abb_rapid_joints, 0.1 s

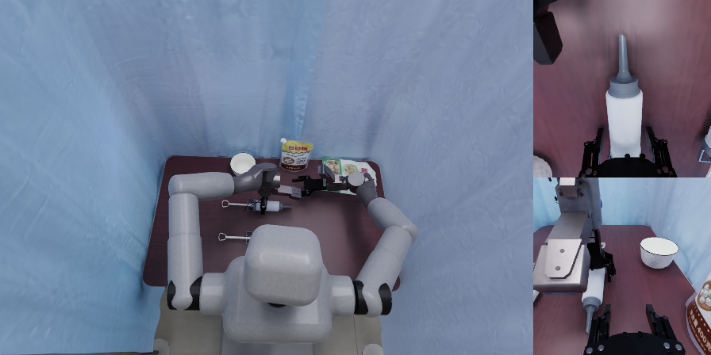R joints 66 36 -103 -47 72 -30 63, 498 -93 84, 5 95 -32, 100 -5 1, 51. L joints -91 9 119 -77 -46 55 -44, 430 45 26, 0 7 -100, -100 1 0, 62. Camera -124 41 1285, 48 -1 -88, 2 -100 2
T_ROB_R: MoveAbsJ [65.6,36.2,-103.1,-46.7,72.4,-29.7,63.2], vmax, fine, tool0;
T_ROB_R: g_MoveTo 51.4;
T_ROB_L: MoveAbsJ [-91.0,9.4,119.2,-77.0,-46.4,55.2,-44.0], vmax, fine, tool0;
T_ROB_L: g_MoveTo 61.8;

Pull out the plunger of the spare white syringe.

T_ROB_R: g_MoveTo 52.5;
T_ROB_L: g_MoveTo 62.1;
